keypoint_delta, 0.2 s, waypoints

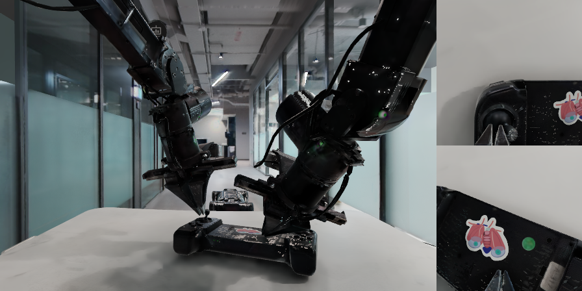R 76 141 431, -34 74 58, 93 36 9, 0. L -31 120 488, 26 93 25, 93 -17 -34, 4. Camera 182, 0 2 100, 100 0 0

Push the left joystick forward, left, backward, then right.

R502504497504509492504508491 L487492503496502502504500499
